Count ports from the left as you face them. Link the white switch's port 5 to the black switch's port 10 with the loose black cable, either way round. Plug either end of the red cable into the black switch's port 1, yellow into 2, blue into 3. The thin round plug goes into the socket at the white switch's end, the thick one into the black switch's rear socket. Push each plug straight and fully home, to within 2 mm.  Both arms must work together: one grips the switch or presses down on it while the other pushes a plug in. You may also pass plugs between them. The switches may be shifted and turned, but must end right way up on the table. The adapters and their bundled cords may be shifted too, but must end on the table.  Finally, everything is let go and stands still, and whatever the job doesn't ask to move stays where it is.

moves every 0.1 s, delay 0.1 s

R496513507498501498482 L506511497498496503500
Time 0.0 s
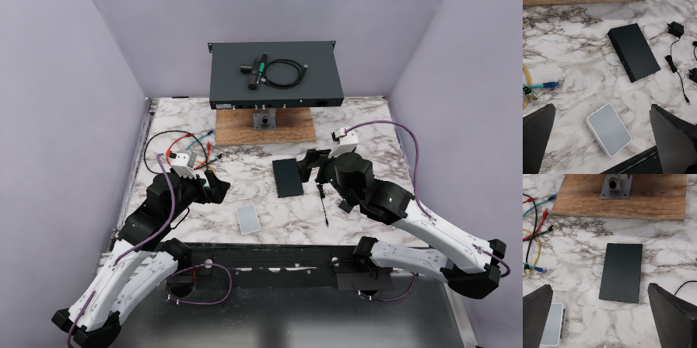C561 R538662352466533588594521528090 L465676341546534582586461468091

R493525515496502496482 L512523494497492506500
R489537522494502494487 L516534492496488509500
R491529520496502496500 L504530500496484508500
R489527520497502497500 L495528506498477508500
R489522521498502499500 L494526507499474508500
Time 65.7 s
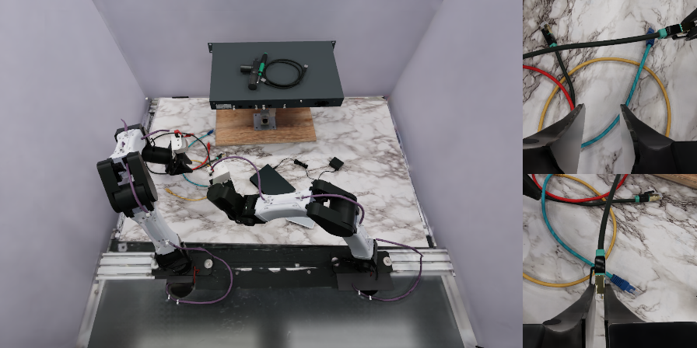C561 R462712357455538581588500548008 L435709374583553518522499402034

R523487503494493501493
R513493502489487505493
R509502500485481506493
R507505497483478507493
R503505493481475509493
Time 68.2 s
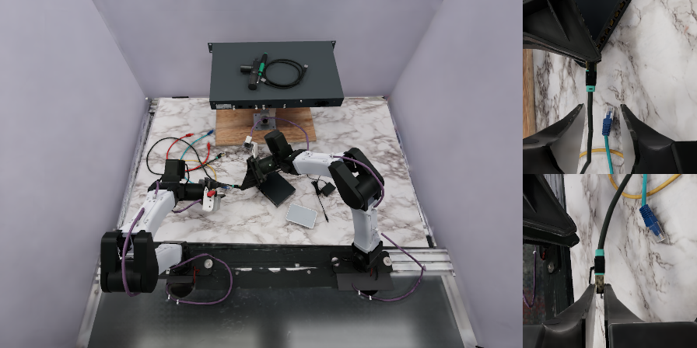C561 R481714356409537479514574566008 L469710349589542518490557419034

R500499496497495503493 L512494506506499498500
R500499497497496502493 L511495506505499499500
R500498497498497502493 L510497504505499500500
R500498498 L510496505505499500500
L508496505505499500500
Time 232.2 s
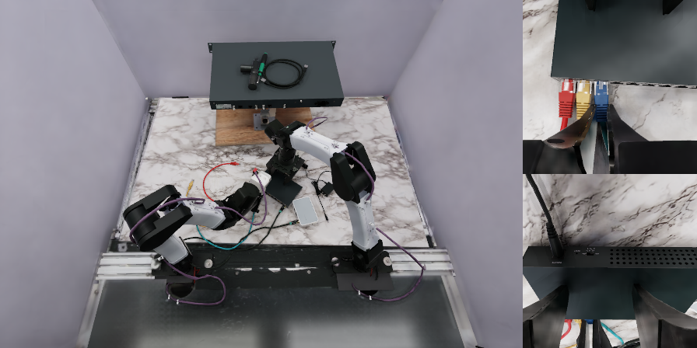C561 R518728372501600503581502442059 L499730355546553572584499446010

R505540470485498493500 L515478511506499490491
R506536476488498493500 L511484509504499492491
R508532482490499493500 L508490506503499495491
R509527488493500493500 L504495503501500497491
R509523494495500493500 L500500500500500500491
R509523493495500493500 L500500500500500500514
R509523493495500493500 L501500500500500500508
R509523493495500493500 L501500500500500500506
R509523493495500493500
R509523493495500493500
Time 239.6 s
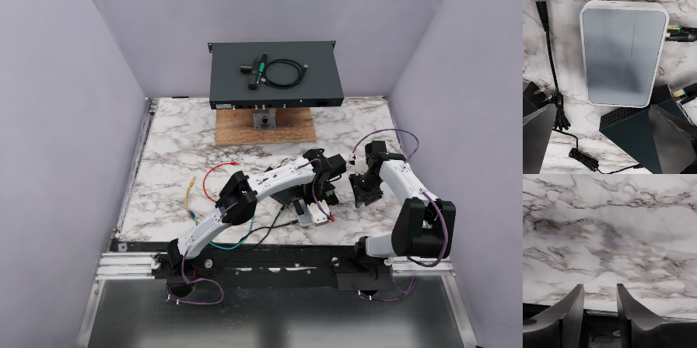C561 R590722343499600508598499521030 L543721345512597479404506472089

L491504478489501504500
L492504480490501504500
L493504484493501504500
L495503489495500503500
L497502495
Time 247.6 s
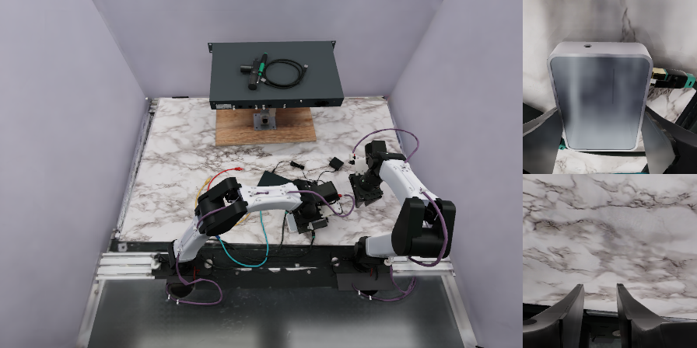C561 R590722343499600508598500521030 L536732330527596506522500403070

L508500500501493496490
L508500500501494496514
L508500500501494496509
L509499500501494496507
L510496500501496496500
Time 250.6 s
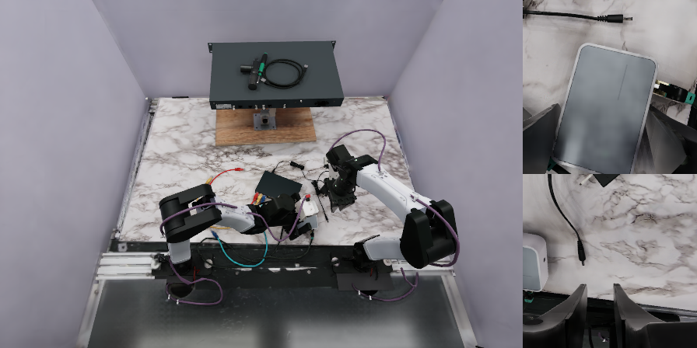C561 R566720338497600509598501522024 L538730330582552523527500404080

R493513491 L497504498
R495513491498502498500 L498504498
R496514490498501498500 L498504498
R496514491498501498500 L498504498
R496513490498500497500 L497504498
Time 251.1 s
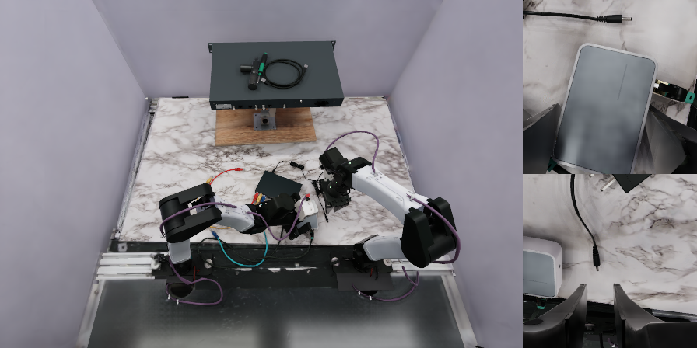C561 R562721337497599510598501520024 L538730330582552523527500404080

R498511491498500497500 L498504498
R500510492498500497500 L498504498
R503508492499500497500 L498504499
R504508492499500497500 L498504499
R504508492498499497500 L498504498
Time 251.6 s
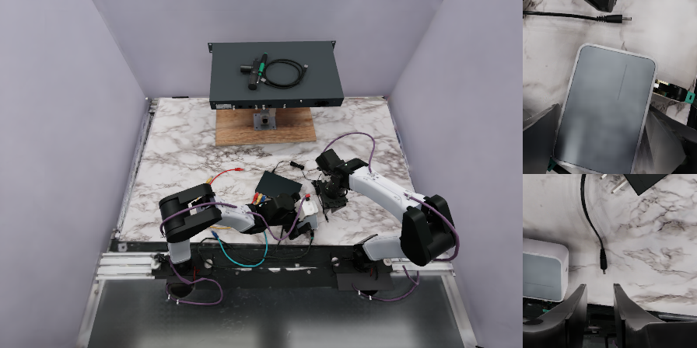C561 R560722337496599510598502519024 L538730330582552523527500404080

R504508492498499497500 L498504499
R503506493 L498503499
R502504495 L498504499
R501502498 L498504499
L498503499
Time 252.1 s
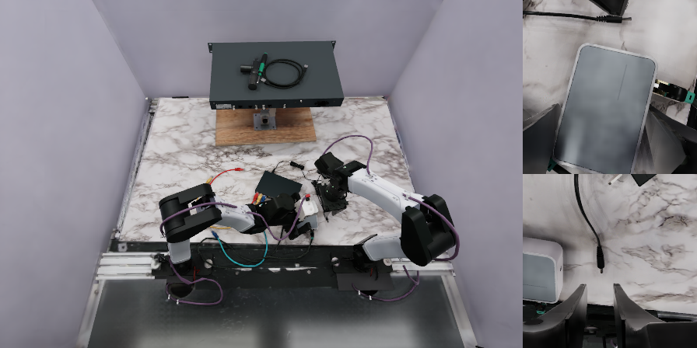C561 R561724335499600508598500520024 L538730330582552523527500404079

L498503499
L498503499
R500504500500500500494 L500498499500494501490
R500508500500499500494 L501493499500488500490
R500512500499499500495 L503492498500481500490
R499514501 L503490499499475499490
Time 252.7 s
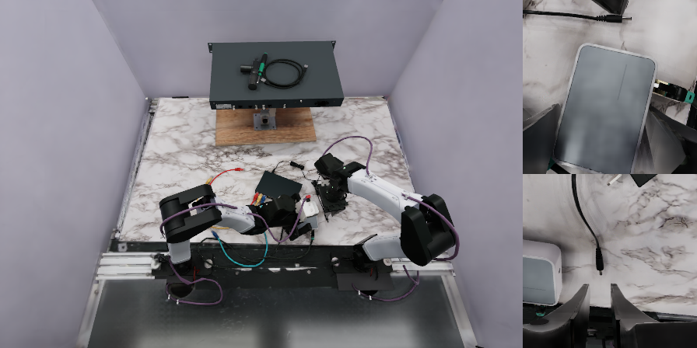C561 R561726335499600508598499520019 L538730329581553525529501404079

R498514503500498500500 L503493501498478498490
R498513503 L502495505498483497490
R498509503 L502494508498487497490
R498508503501497501500 L502497508498490497490
R498507503500497501500 L502499507499492498490
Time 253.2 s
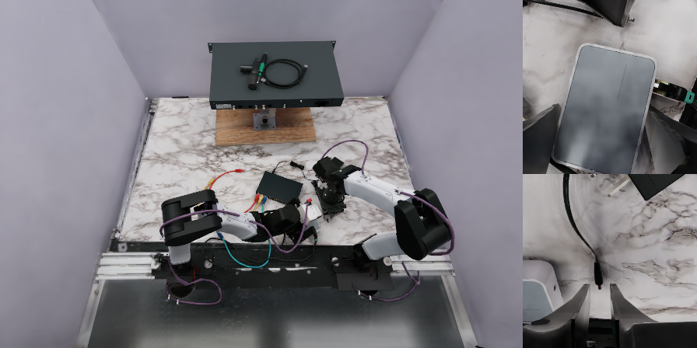C561 R561731334500600507598499520018 L539730327577553536541501409079

R498508502500497501500 L502500507499493498490
R499509502499497501500 L502500507500493498490
R499509501499497501500 L502500507499493498490
R498509502500496501500 L502500507499493498490
R498506501500497501500 L501500507499494498490
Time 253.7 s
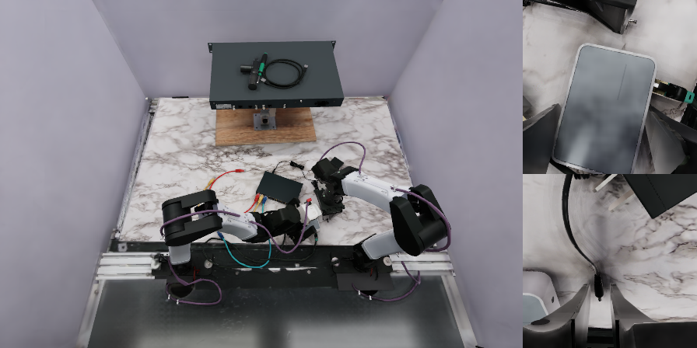C561 R561734335500600507598498521018 L539730328576553537543501410079

R498503501500497501500 L501500507499494498490
R498502501 L501500506499494498490
R498502501 L501500506499494498490
R499502501500498501482 L501500507499494498490
R498502501500497501482 L501500507499494498490
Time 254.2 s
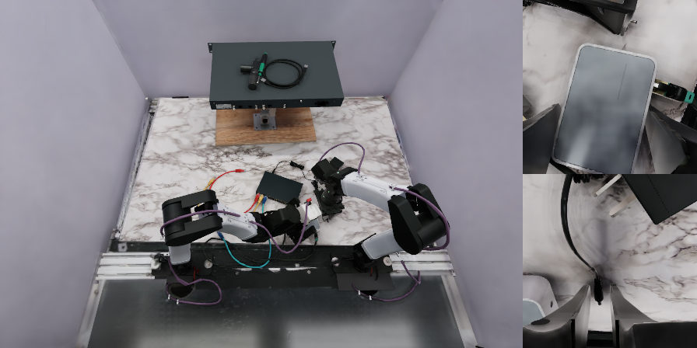C561 R561735335500600507598498522014 L539730328576553537543501410079

R498502501500498501490 L501500506499494498490
R498502501500498501493 L501500506499494498490
R498502501500498501493 L501500506499494498490
R498502501500498501493 L501500507499494498490
R498501501 L501500507499494498490
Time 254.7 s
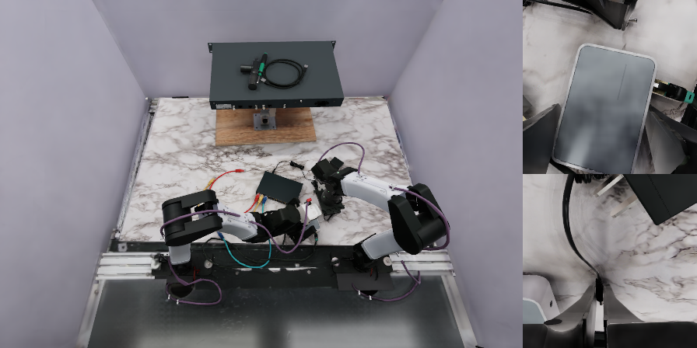C561 R561735335500600507597498523007 L539730328576553537543501410079

R498502501 L501500506499494498490
R498502501 L501500506499494498490
R498502501 L501500506499494498490
R498502501 L501500506499494498490
R498501501 L501500507499494498490
R498502501 L501500507499494498490
R498502501 L501500506499494498490
R499490501 L501500506499494498490
R500479500500500500493 L501500506499494498490
R500473500500504500493 L501500506499494498490
R500467501501508500493 L501500506499494498490
R501471502502515501493 L501500506499494498490
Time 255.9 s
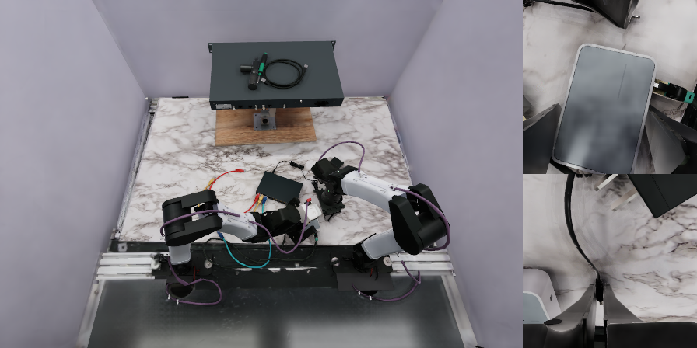C561 R561733335501600505597498523007 L539730328576553537543501410079

R503477501502521501493 L501500506499494499490
R505483500501526500493 L501500506499494499490
R505486501501529500493 L501500507499494499490
R506487503502531500493 L501500506499494499490
R506488504503532500493 L501500506499494498490
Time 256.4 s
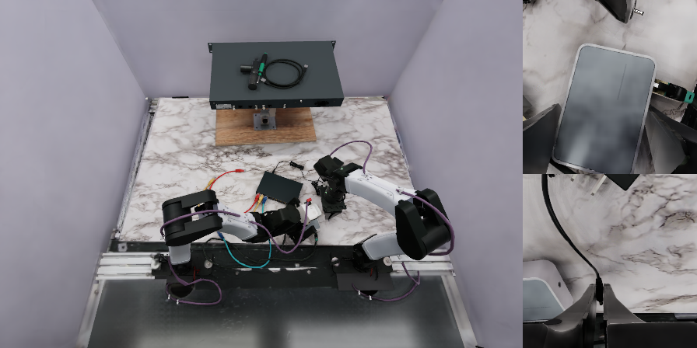C561 R561729334502600505600498502007 L539730328576553537543501410079

R506488503503532500493 L501500506499494498490
R507489502502533500493 L501500506499494498490
R508491501502533500493 L501500506499494498490
R509492500501533500493 L501500506499494499490
R509493499501533499493 L501500506499494499490
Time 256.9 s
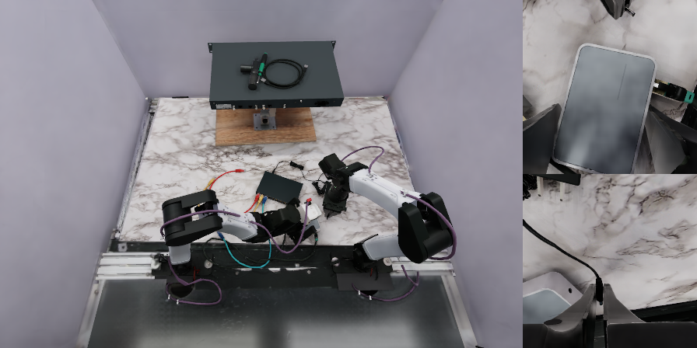C561 R562728336503600507595500468007 L539730328576553537543501410079

R510494497500533499493 L501500506499494498490
R510495496500533498493 L501500506499494498490
R511495496500533498493 L501500506499494499490
R511495496500533498493 L501500506499494498490
R512495496500534499493 L501500506499494499490
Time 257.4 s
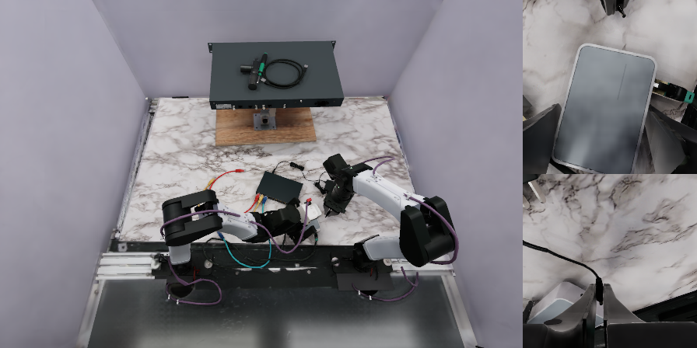C561 R563727336504600506578501438007 L539730328576553537543501410079

R512495495500534498493 L501500506499494499490
R512495495499534498493 L501500506499494498490
R511495495499533498493 L501500507499494498490
R512496495499533498493 L501500506499494499490
R511498494499531498494 L501500506499494499490
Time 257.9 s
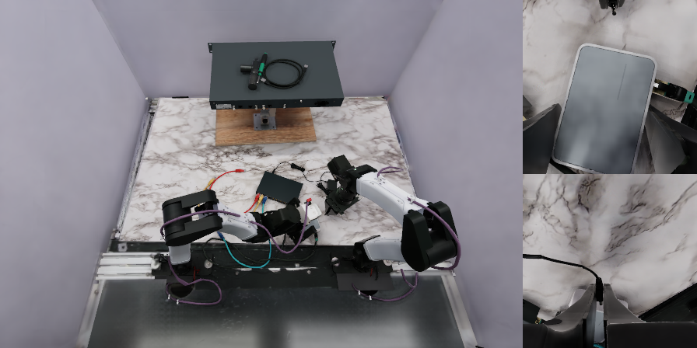C561 R564727336505600505552502415007 L539730328576553537543501410079

R510500493499530498493 L501500506499494499490
R505505493498524498493 L501500507499494498490
R502508493499519498493 L501500506499494498490
R501506495499513498494 L501500506499494499490
R498506496500508498493 L501500506499494499490
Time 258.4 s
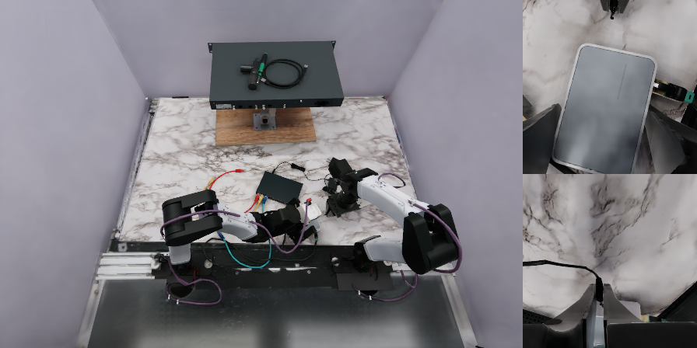C561 R564729334506600502528500404007 L539730328576553537543501410079

R497505498500506498493 L501500506499494499490
R497507497499504498493 L501500506499494498490
R499506496499504497494 L501500506499494498490
R499504497499503498493 L501500506499494499490
R497503496500503498493 L501500506499494499490
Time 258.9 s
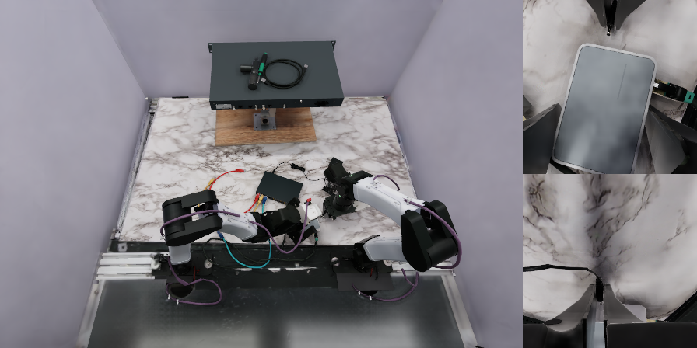C561 R561732334506600503524501403007 L539730328576553537543501410079

R497503496499503498494 L501500506499494499490
R498503496499503497493 L501500506499494498490
R502502497499503497493 L501500506499494498490
R504500497499503497493 L501500506499494499490
R505499497499503498493 L501500506499494499490
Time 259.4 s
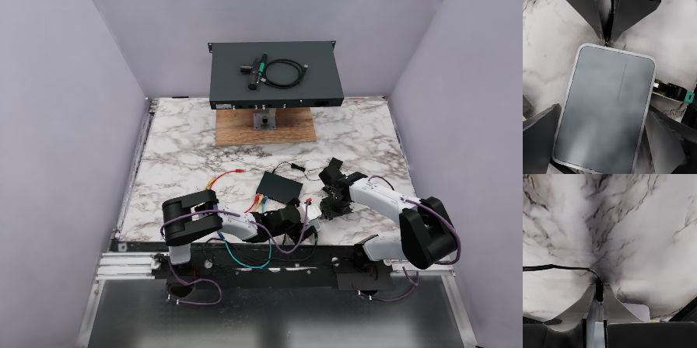C561 R559733334507600503524501403007 L539730328576553537543501410079

R505499497499503498493 L501500506499494499490
R505499497499502498493 L501500506499494499490
R505499496499502498493 L501500506499494499490
R505499496 L501500506499494499490
R504499496 L501500506499494499490
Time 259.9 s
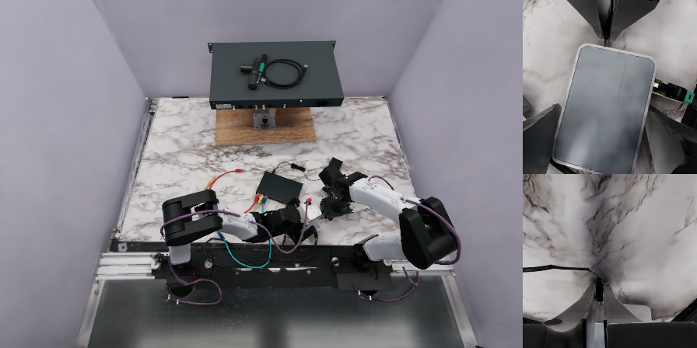C561 R559733334507600503522501403007 L539730328576553537543501410079

R503499497 L501500506499494499490
R501499499 L501500506499494499490
L501500506499494499490
L501500506499494499490
L501500506499494499490
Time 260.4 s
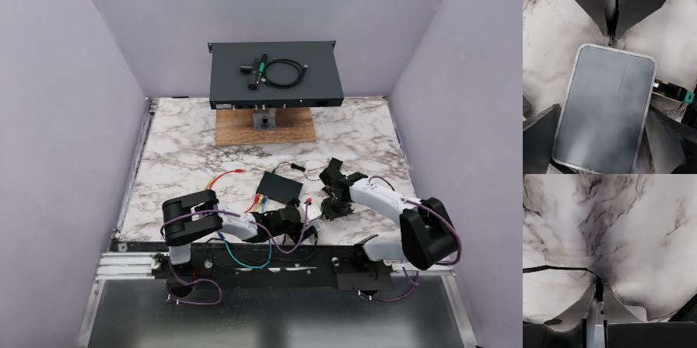C561 R560733333509600502522500402007 L539730328576553537543501410079

L501501506500494499490
L501501506501494500490
L501502506502494501490
L502502505503494501490
L502502505503495502490
L501503505504495503490
L502503505504496503490
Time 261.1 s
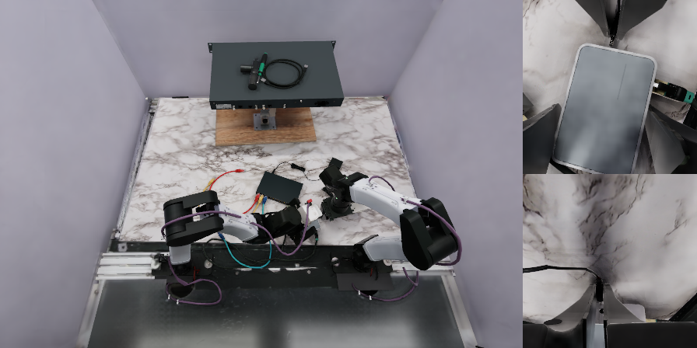C561 R560733333509600502522500402007 L539730328575552540545504411079

L501503504504496503490
L501503504503496503490
L501502504502496502490
L501502504501496502490
L501501505501497501490
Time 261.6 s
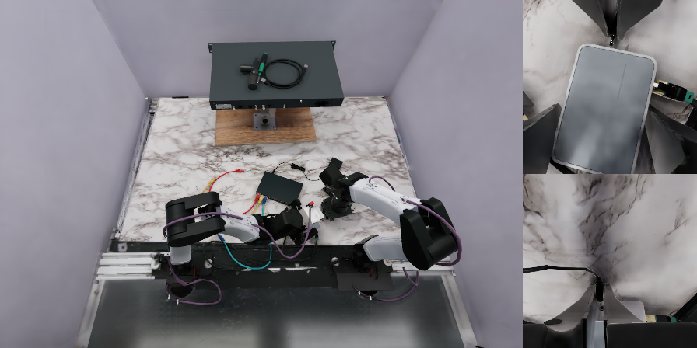C561 R560733333509600502522500402007 L539731328574553542545508411079

L501501504501497501490
L501501504501497501490
L501501504501497501490
L501501504501497501490
R499499500 L501501504501497501490
L501501504501497501490
R499499499 L501501504501497501490
R499499500 L501501504501497501490
R498498500 L501501504501497501490
R498498499 L501501504501497501490
R497498499 L501501504501497501490
R497498499 L501501504501497501490
R497498499 L501501504501497501490
R498498500 L501501504501497501490
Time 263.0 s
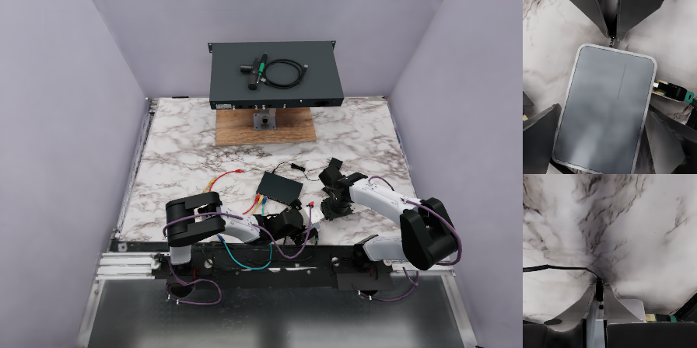C561 R560733333509600502522500402007 L539731328574553542545508411079

R498498500 L501501504501497501490
R499498500 L501501504501497501490
R499498500 L501501504501497501490
R499498500 L501501504501497501490
R499498501 L501501504501497501490
R499498501 L501501504501497501490
R498498502 L501501504501497501490
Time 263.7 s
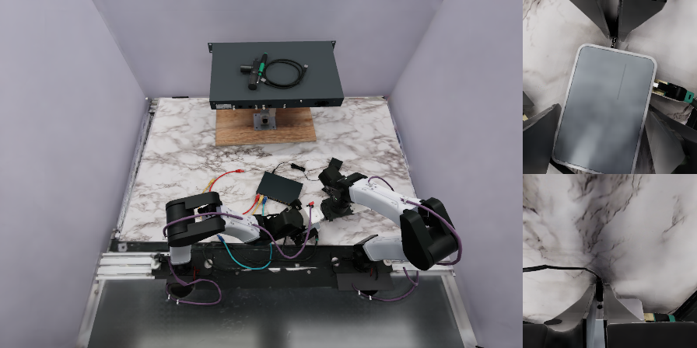C561 R560733332509600502522500402007 L539731328574553542545508411079

R498498502 L501501504501497501490
R498498502 L501501504501497501490
R499498502 L501501504501497501490
R499498502 L501501504501497501490
R499499502 L501501504501497501490
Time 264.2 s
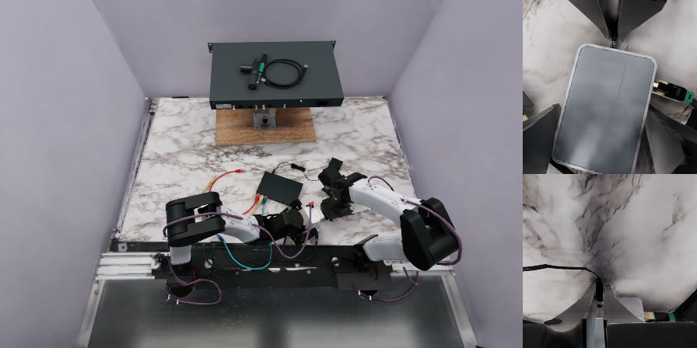C561 R560733332509600502522500402007 L539731328574553542545508411079

L501501504501497501490
L501501504501497501490
L501501504501497501490
L501501504501497501490
R499500500 L501501504501497501490
R498501500 L501501504501497501490
R497501500 L501501504501497501490
R497501499 L501501504501497501490
R497501500 L501501504501497501490
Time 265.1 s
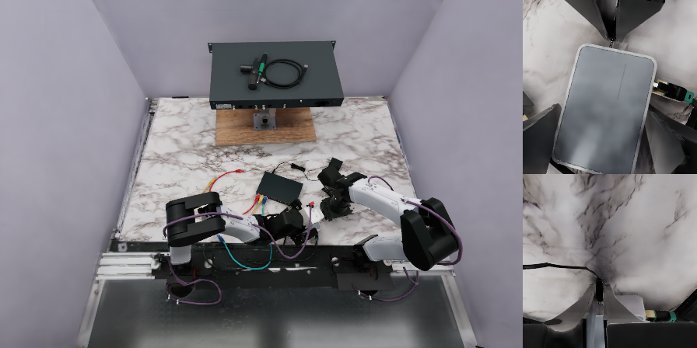C561 R559732332509600502522500402007 L539731328574553542545508411079

R497501500 L501501504501497501490
R496501500 L501501504501497501490
R496501500 L501501504501497501490
R496501500 L501501504501497501490
R496501500 L501501504500496501490
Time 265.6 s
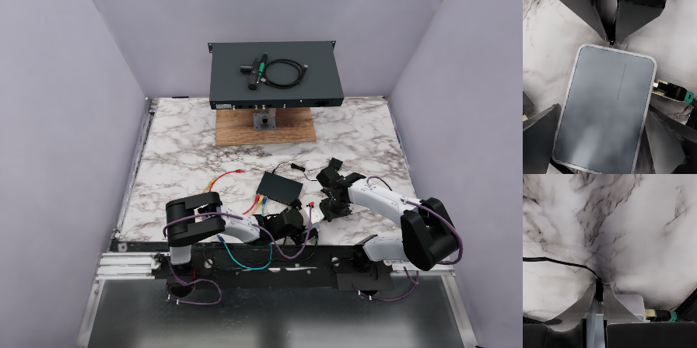C561 R559732332509600503522501402007 L539731328574553542545508411079

R496501500 L501501504500496501490
R496502500 L501501504501496501490
R496501500 L501501504501497500490
R496501500 L501501504500497500490
R497501500 L501501504500496500490
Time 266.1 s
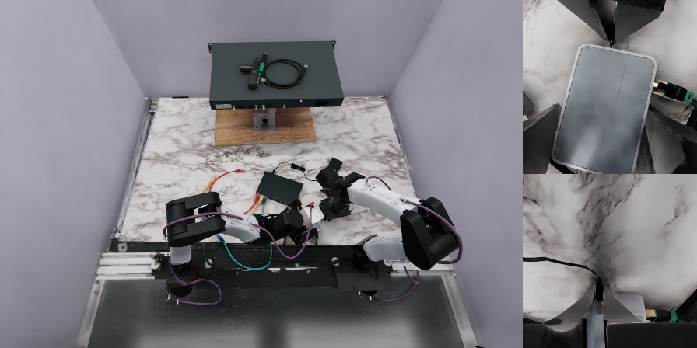C561 R559733332510599503521501402007 L539731328574553542545508411079

R497501500 L501501504500496500490
R498500500 L501501504500497500490
R498500500 L501501504500497500490
L500501504500496500490
L501501504500496500490
R496500499500500502494 L503499505500497499490
R493499498499500503494 L505496505501497498490
R491499497498500504494 L508494505501497496490
R488499496498499505494 L510491505501497495490
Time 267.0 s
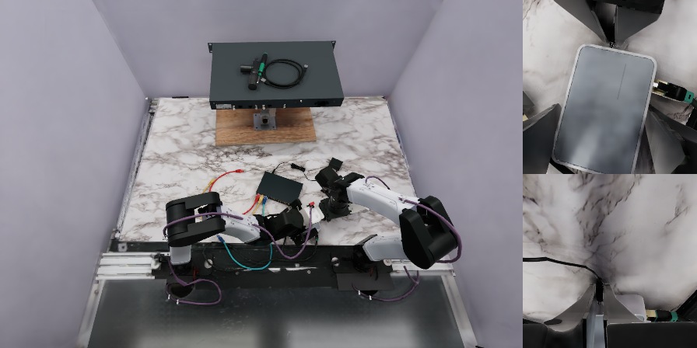C561 R558733332510599502521500402007 L539731328574553542545508411079

R486499495498499506494 L512489506501497494490
R483498494497499507494 L515487506501497492490
R486498495497499507494 L515487506501497492490
R484498494497499508494 L517485506501498491490
R484497494497499508494 L518483506501498490490
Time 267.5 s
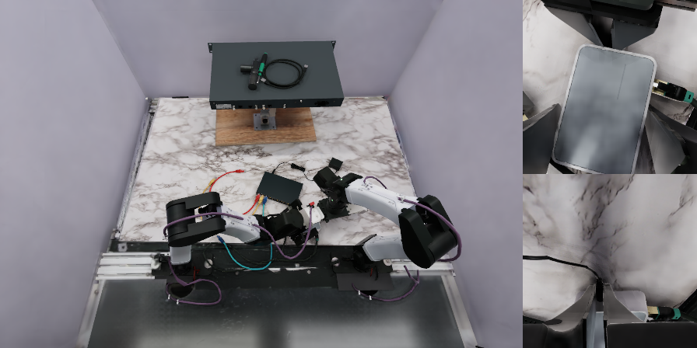C561 R557733332509600502521500402007 L539731328574553542545508411079

R484498493496499508494 L519482506501498490490
R482497492496498509494 L521480506501498489490
R480497492495498510494 L523478506501498488490
R479497492495498510494 L523478506501498488490
R479497492495498510494 L523478506501498488490
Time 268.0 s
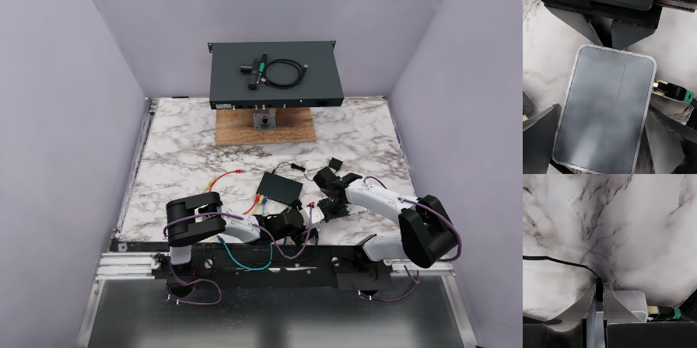C561 R557733332509600502520500402007 L539731328574553542545508411079

R479497492496498510494 L523478506501498488490
R479496492496497510494 L523478506501498487490
R479496492496497510494 L523478506501498487490
R479496492496497510494 L523477506501498487490
R479496492496497510494 L523477506501498487490
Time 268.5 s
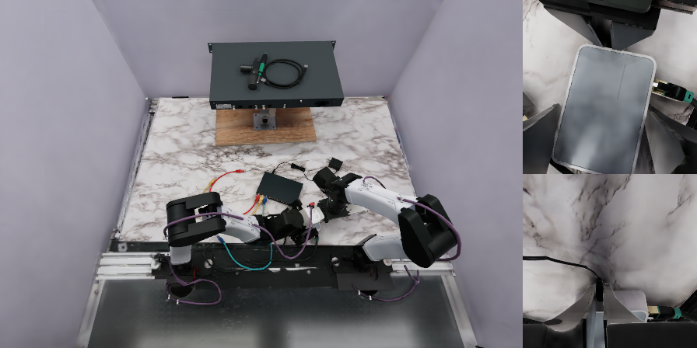C561 R557733332510600502520500402007 L540731328574553542545509411079

R479496492495497510494 L523477506501498487490
R479496492495497511494 L523478506501498487490
R479496492495497511494 L523477506501498487490
R479496492496497511494 L523477506501498487490
R484497494497498508494 L517483505501498490490
R490498496498498505494 L511489503501499494490
R494499498499499503494 L506494502500499497490
R499499500500500500494 L500500500500500500490
R499499500500500500530
R499499499500500500530
R498499500500499501525
R498500498
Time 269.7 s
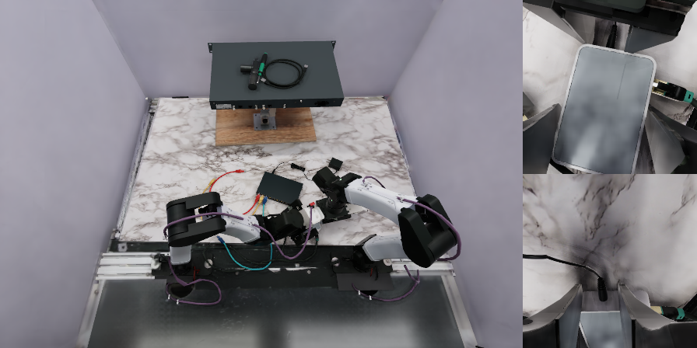C561 R557733333510599503519501402034 L540731328574553542545509411079

R498500498
R498500498
R498500498
R498500498
R498500498
R502487498 L501499500500503499514
R505474499 L501499500500507499509
R510463498 L501498500500510499508
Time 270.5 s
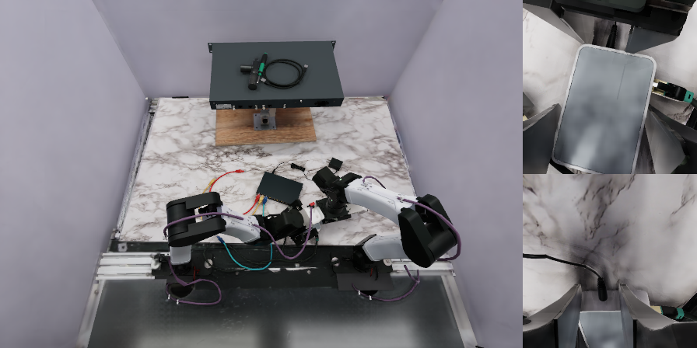C561 R556732332509600502520500402035 L540731327574553541544508410083

R519458500501501498500 L500498501501512500500
R529465497500502495500 L500497501502513501500
R536474492498501491500 L499496502504512501500
R536482490497501490500 L499495502505510501500
R534486491498500491500 L499495502505509501500
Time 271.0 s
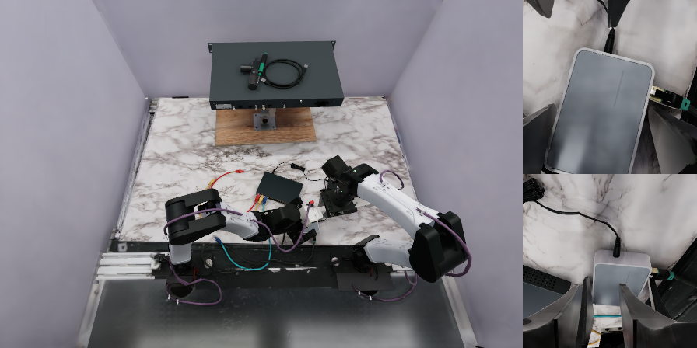C561 R557718333501600503520503402035 L540731327579553530533503406088

R531489493499500491500 L498495503505508501500
R529492494500500492500 L498495503505507501500
R526493495500500492500 L498494504506506501500
R525494497500500492500 L498494504506505501500
R525493498501501492500 L498494504506504501500
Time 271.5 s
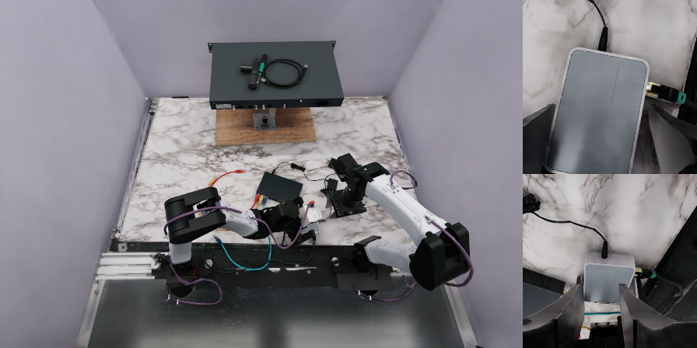C561 R562715331503600502521501402035 L540731326581553524527503404088

R524493498501501492500 L498494504506504501500
R523494498501501492500 L498494504506504501500
R521496498501501492500 L498494505505503501500
R519498499501501492500 L498495505505502501500
R518499499501501492500 L498495505504501500500
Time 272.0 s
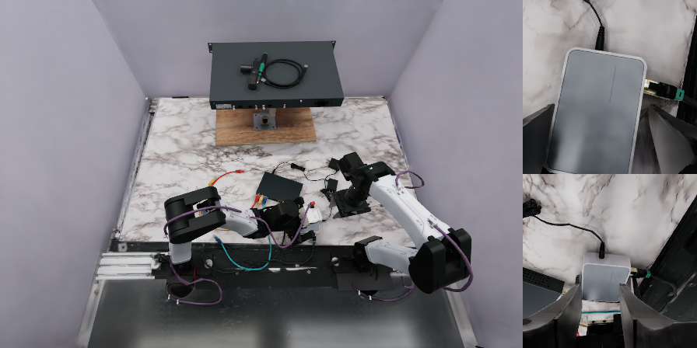C561 R565713330503600502521501402035 L541731326582553521523504403088

R517499500501502492500 L498495505504500500500
R517499500501502492500 L498496505503499500500
R517499500501502493500 L499496504
R516499501501502493500 L500496504
R513499502501501493500 L500497504
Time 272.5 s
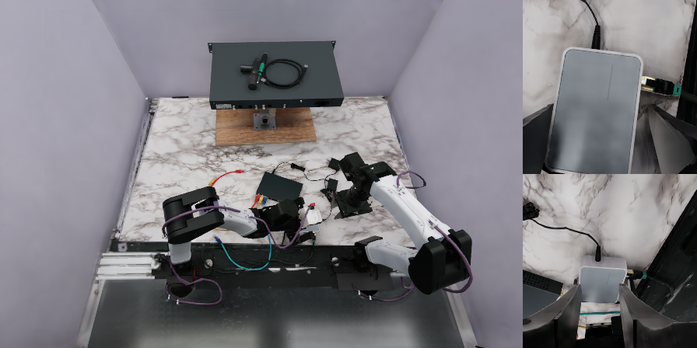C561 R566713330504600501520500402035 L540731326582554521520507402088

R509500502501500494500 L501497503
R506501501501500496500 L501497502
R503502500 L502497502
L502497503
L502497502
